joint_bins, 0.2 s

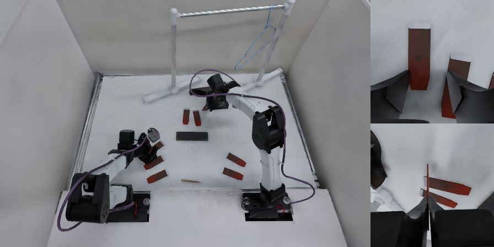R joints 26 123 103 -50 7 109, 453 -72 82, 34 3 -94, -94 -10 -34, 2. L joints -5 67 19 -5 32 32, 231 211 22, 45 -57 -68, -75 -66 5, 55. Camera -162 53 978, 50 -1 -87, -1 -100 0

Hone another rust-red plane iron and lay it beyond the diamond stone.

128 128 127 129 127 127 0 127 127 128 127 127 127 163
